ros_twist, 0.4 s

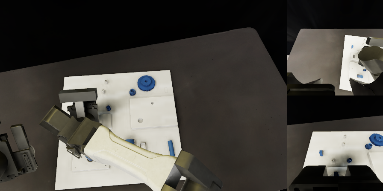R 451 92 42, 74 -14 -66, -18 -98 1, 10. L 336 252 210, 71 1 -70, -1 -100 -2, 74. Camera 146 -1 754, 44 -11 -89, -25 -97 -1

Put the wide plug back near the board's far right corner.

right_twist: {linear: {x: 0.002, y: -0.002, z: 0.099}, angular: {x: 0.00, y: 0.00, z: 0.00}}
right_gripper: {position: 0.000}
left_twist: {linear: {x: 0.000, y: 0.000, z: 0.000}, angular: {x: 0.00, y: 0.00, z: 0.00}}
left_gripper: {position: 0.074}
